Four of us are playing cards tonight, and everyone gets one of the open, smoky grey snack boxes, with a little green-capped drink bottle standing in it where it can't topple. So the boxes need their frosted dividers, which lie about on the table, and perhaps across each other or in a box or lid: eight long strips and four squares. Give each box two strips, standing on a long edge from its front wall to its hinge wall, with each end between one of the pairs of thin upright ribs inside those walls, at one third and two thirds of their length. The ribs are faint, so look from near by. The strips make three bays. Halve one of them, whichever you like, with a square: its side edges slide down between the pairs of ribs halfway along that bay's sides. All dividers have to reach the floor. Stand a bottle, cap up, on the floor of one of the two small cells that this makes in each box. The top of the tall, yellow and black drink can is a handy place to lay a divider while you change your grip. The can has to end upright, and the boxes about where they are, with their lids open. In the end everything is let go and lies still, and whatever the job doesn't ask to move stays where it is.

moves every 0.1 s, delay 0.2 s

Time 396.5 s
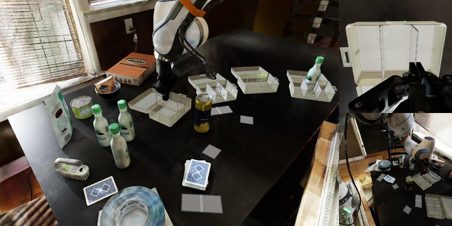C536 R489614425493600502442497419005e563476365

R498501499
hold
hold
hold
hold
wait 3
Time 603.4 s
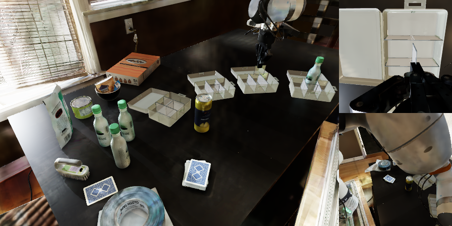C536 R597608478500600504506504400001e602473381

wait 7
R500501500
R500502500501500501499
R500503500
R501503501
R501503502
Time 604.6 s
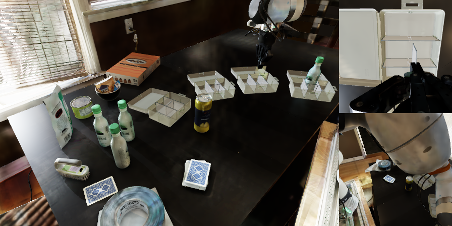C536 R597609477500600503506503400001e602473381

R501503503
R501503504
R500503504
R500503504
R500503504
R500503504
R500502504
R500502504
R499503503
R499503502
R499502502
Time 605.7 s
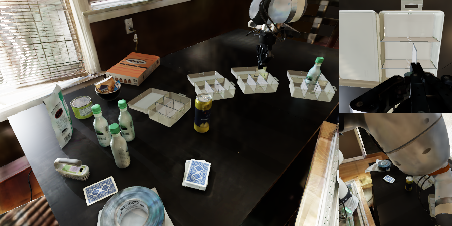C536 R598609477500600504506504400001e603473381

R499502501
R499501501
hold
hold
hold
R500502502
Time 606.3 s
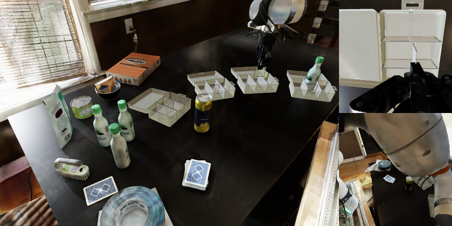C536 R597610477500600504506504400001e603473381

R500505502
R500505502
R499504502
R499502502
R499500502
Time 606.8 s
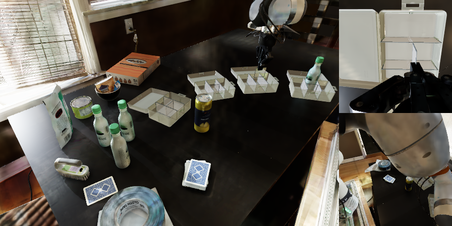C536 R597611477500600504507504400001e603473382

R499499502
R499499502
R499499502
R499499502
R499500502
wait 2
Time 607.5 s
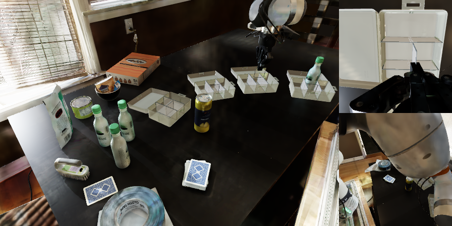C536 R597611478500600504506504400001e603474382

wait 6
R500502499
R500505499
R500506499
R500505500
R500503500
